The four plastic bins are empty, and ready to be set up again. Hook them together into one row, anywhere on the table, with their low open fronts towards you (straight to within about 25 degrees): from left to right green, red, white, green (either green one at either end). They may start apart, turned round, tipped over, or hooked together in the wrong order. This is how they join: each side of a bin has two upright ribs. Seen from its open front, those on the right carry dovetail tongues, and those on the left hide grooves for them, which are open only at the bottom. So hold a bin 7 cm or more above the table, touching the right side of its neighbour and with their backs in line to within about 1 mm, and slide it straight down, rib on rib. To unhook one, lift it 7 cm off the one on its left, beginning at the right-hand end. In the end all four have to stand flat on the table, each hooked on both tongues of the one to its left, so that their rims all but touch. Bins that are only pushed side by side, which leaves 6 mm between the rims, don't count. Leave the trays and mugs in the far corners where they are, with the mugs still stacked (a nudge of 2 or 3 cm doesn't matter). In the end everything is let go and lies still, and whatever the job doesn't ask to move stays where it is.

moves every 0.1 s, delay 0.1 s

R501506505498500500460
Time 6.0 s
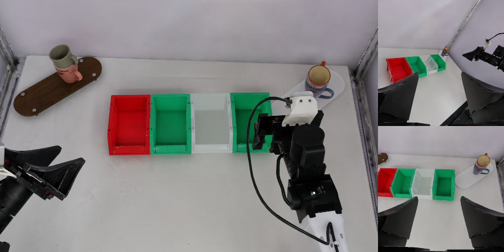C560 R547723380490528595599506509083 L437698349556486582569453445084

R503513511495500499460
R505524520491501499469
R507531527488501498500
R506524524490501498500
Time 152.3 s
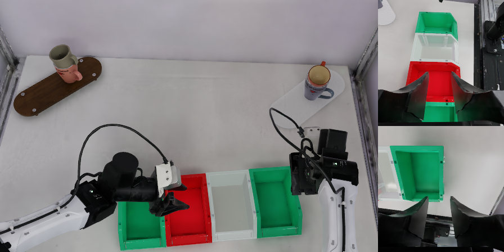C560 R569766357493590543600504508041 L497758348594533510511499401041

hold
hold
hold
hold
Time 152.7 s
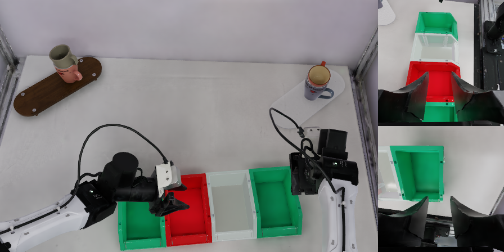C560 R569766357493590543600504508041 L497758348594533510511499401041

done
